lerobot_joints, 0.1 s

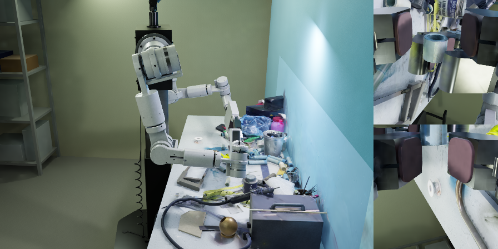R joints 103 -87 97 72 -109 88 -5, 389 -94 122, 12 93 -35, -7 -35 -94, 24. L joints -95 -100 108 -93 -59 79 -22, 424 -95 123, -2 -94 -34, 6 -34 94, 55. Torso joints 362. Base. Camera 0 -1866 884, 8 94 -34, 100 -9 0
{"right_j1.pos": 103.4, "right_j2.pos": -87.1, "right_j3.pos": 96.7, "right_j4.pos": 72.0, "right_j5.pos": -109.0, "right_j6.pos": 88.3, "right_j7.pos": -4.9, "right_grip.pos": 24, "left_j1.pos": -95.1, "left_j2.pos": -100.5, "left_j3.pos": 107.5, "left_j4.pos": -93.2, "left_j5.pos": -58.9, "left_j6.pos": 79.1, "left_j7.pos": -21.8, "left_grip.pos": 53, "t1.pos": 361.8, "forward.pos": 0.0, "left.pos": 0.0, "turn_left.pos": 0.0}

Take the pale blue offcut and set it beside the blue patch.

{"right_j1.pos": 103.4, "right_j2.pos": -87.1, "right_j3.pos": 96.7, "right_j4.pos": 72.0, "right_j5.pos": -108.9, "right_j6.pos": 88.3, "right_j7.pos": -4.9, "right_grip.pos": 23, "left_j1.pos": -95.1, "left_j2.pos": -100.5, "left_j3.pos": 107.5, "left_j4.pos": -93.2, "left_j5.pos": -58.8, "left_j6.pos": 79.1, "left_j7.pos": -21.8, "left_grip.pos": 26, "t1.pos": 361.8, "forward.pos": 0.0, "left.pos": 0.0, "turn_left.pos": 0.0}
